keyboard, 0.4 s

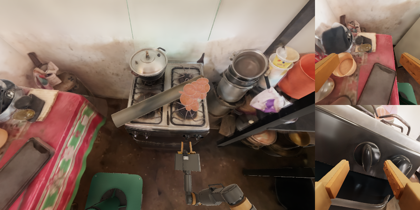R 162 839 137, 6 1 100, 92 -38 -5, 41. L -906 403 74, 3 65 76, 100 1 -5, 72. Camera 867, -2 90 44, 100 2 0

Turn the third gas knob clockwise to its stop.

R> w21 x7
